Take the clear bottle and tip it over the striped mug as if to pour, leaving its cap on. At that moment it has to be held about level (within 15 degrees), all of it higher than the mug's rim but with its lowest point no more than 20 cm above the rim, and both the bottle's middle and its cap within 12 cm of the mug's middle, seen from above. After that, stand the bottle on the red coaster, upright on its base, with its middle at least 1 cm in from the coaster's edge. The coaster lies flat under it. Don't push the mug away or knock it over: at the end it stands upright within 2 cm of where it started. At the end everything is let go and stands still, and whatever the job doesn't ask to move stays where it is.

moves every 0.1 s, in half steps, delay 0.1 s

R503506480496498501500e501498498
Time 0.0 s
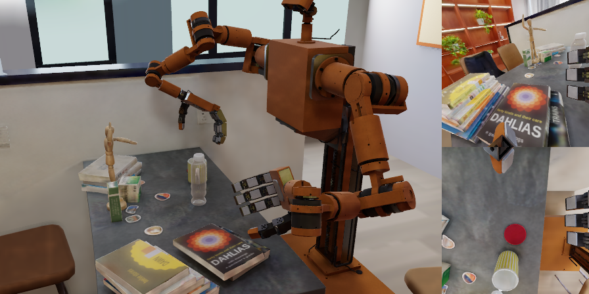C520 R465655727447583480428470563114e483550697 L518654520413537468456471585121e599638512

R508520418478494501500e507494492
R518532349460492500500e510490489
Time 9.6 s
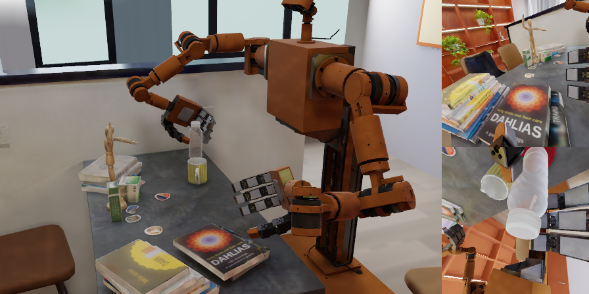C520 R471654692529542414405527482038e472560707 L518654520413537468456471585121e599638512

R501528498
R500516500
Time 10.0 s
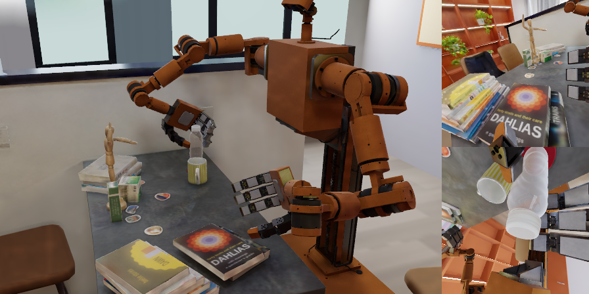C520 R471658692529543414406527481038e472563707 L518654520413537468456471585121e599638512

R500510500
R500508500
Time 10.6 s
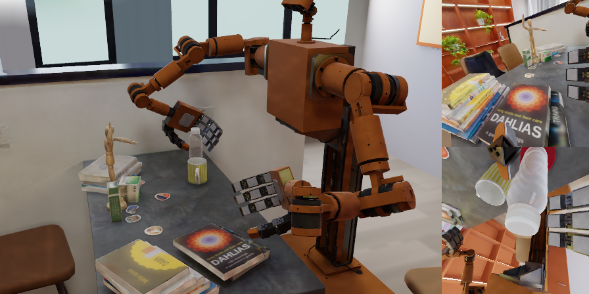C520 R471660692528542414405526482083e472564707 L518654520413537468456471585121e599638512

hold
hold
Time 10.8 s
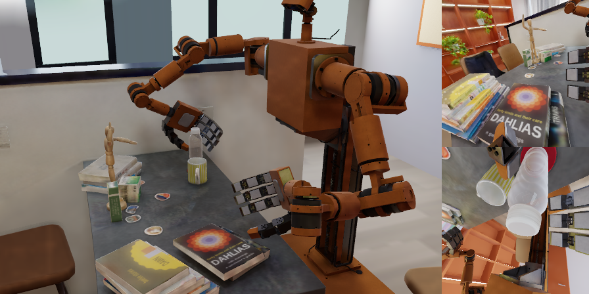C520 R471660692528542414405527482083e472564707 L518654520413537468456471585121e599638512

hold
R491498507500500500519
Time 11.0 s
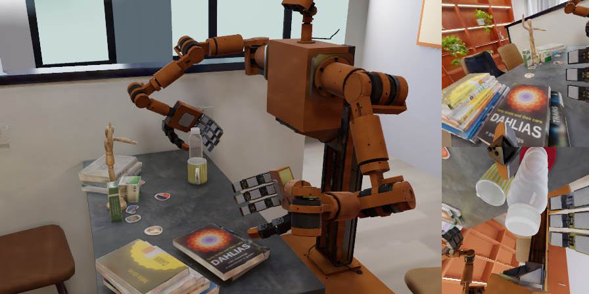C520 R471660692528542414405527482083e471564708 L518654520413537468456471585121e599638512

R483496517500500500519
R482496521502500501505
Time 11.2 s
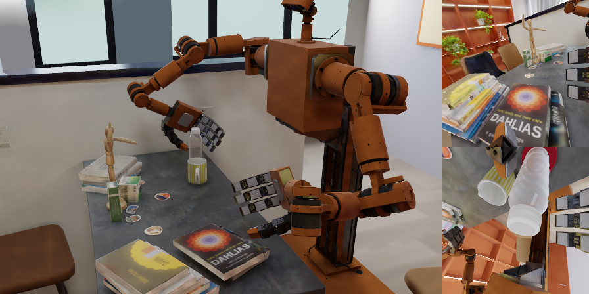C520 R469659693528542414405526482102e471564708 L518654520413537468456471585121e599638512

R482496521
R482496521
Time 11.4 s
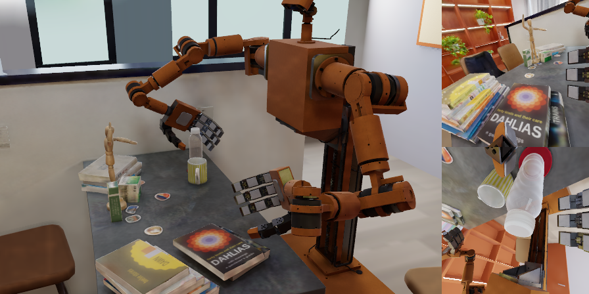C520 R467659695528542414405526482102e470565710 L518654520413537468456471585121e599638512

R482496521
R484492520
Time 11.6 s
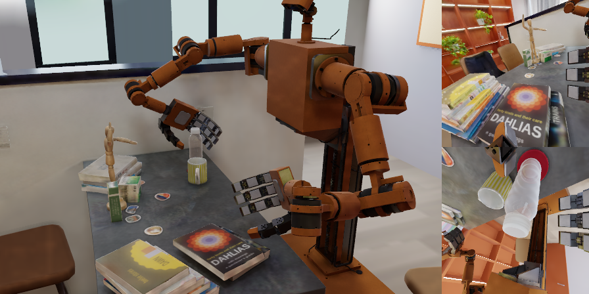C520 R465659697528542414405526482102e470565711 L518654520413537468456471585121e599638512

R489492519
R489492517
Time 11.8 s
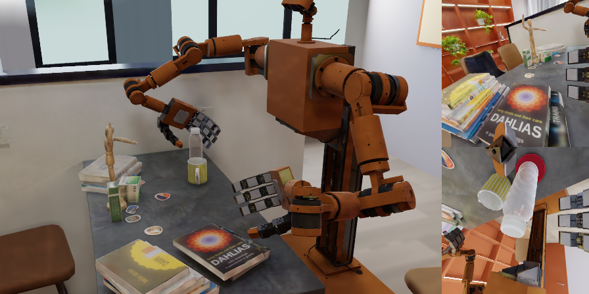C520 R464658699528543414405526482101e469565712 L518654520413537468456471585121e599638512

R489492517
R490492516
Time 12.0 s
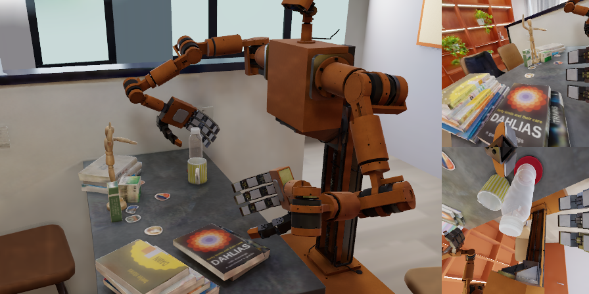C520 R463657701528542414405527482101e469565713 L518654520413537468456471585121e599638512

R491494512
R494494511
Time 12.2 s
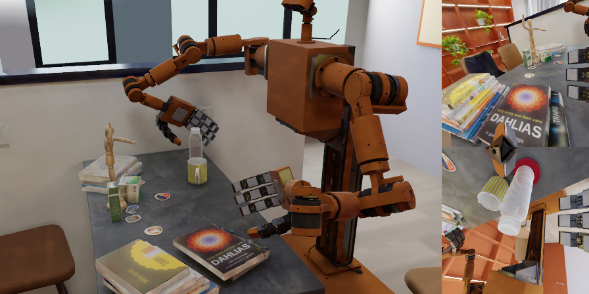C520 R463657702528543414405527482101e468565714 L518654520413537468456471585121e599638512

R497496508
R492488510500500500505
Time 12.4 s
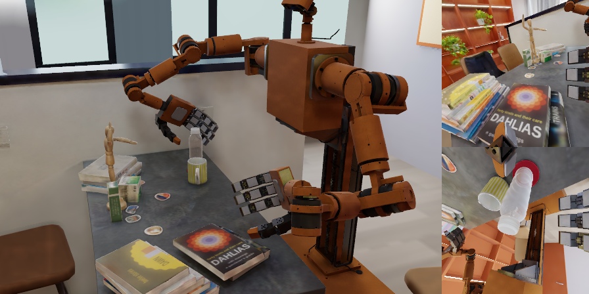C520 R462656703528543414405526482101e468564714 L518654520413537468456471585121e599638512

R491480514500500500505
R488478515
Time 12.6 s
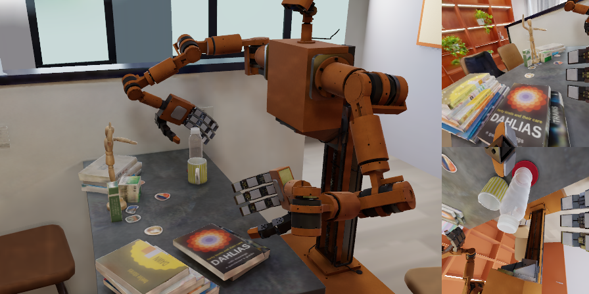C520 R461654705528543414405526482106e468563715 L518654520413537468456471585121e599638512

R488478515
R492486510
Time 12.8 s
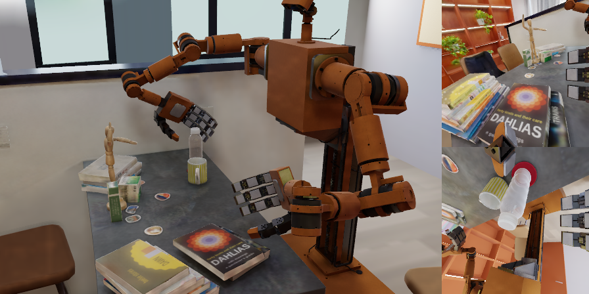C520 R460652706528542414405527482106e468562716 L518654520413537468456471585121e599638512

R499496502
hold
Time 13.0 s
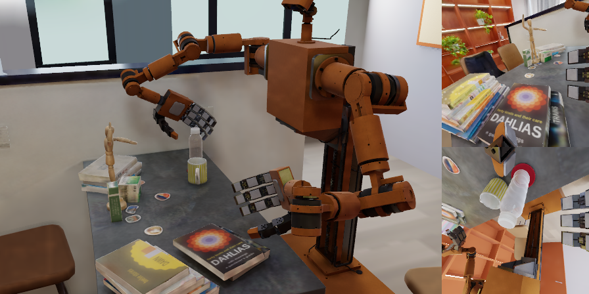C520 R459651707528543414405526482106e468561716 L518654520413537468456471585121e599638512

hold
hold
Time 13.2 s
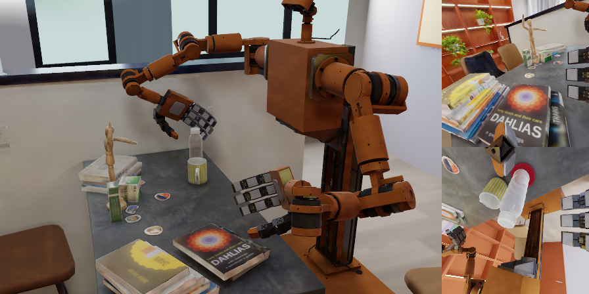C520 R460651707528543414405527482106e468561716 L518654520413537468456471585121e599638512

hold
hold
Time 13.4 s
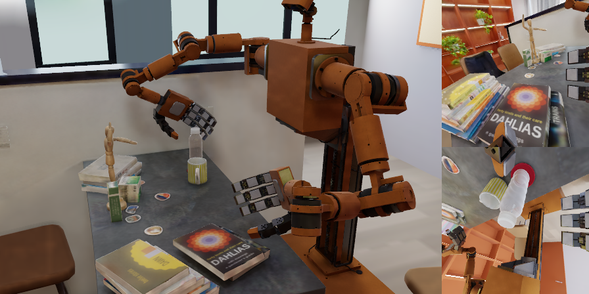C520 R460651707528543414405527482106e468561716 L518654520413537468456471585121e599638512

hold
hold
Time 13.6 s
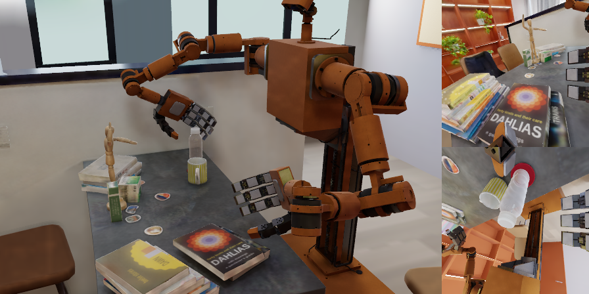C520 R460651707528543414405527482106e468561716 L518654520413537468456471585121e599638512

hold
hold
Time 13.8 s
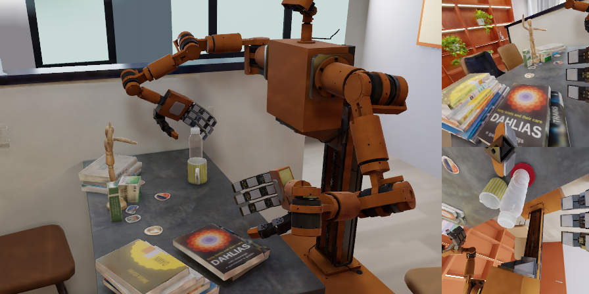C520 R460651707528543414405527482106e468561716 L518654520413537468456471585121e599638512

hold
hold
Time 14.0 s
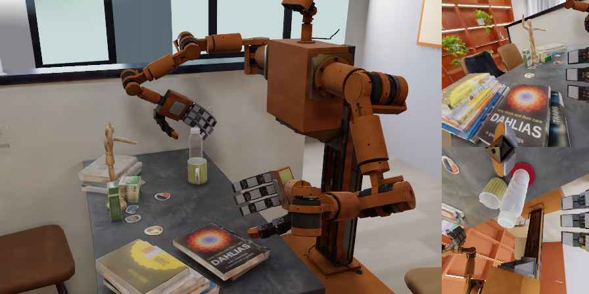C520 R460651707528543414405527482106e468561716 L518654520413537468456471585121e599638512

hold
hold
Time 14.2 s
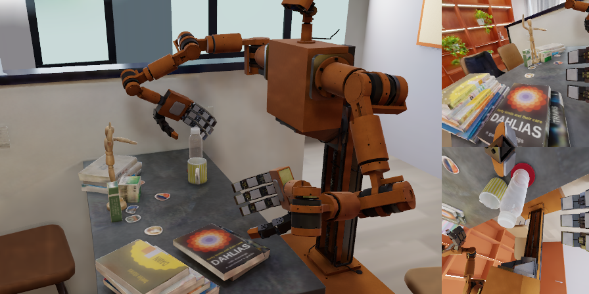C520 R460651707528543414405527482106e468561716 L518654520413537468456471585121e599638512

done
